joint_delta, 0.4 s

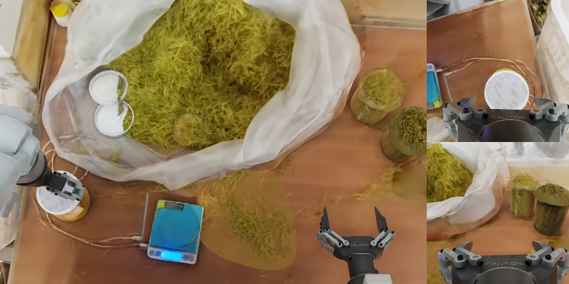R joints -143 16 64 142 63 7 36, 375 -279 96, 89 8 -46, 9 -100 0, 101. L joints 78 77 -19 -119 35 -36 -15, 343 301 146, 1 -1 -100, 24 97 -1, 101. Camera 133 -27 1250, 29 3 -96, 10 -100 0

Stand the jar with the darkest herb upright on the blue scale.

R540438473502569531617501 L462559443476266451617501
